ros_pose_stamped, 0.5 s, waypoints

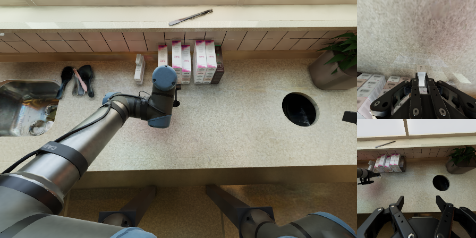R 374 -370 439, 52 1 -86, -1 -100 -2, 88. L 636 83 67, 33 5 -94, -14 99 0, 19. Camera 289 40 728, 28 -2 -96, -2 -100 1
right_pose: {position: {x: 0.3741, y: -0.3699, z: 0.4386}, orientation: {x: -0.963, y: 0.009, z: -0.269, w: 0.006}}
right_gripper: {position: 0.0876}
left_pose: {position: {x: 0.6355, y: 0.0830, z: 0.0674}, orientation: {x: -0.067, y: 0.984, z: 0.013, w: 0.167}}
left_gripper: {position: 0.0187}

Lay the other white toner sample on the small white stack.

left_pose: {position: {x: 0.6810, y: 0.1799, z: 0.1154}, orientation: {x: 0.003, y: 0.986, z: 0.002, w: 0.165}}
left_gripper: {position: 0.0174}
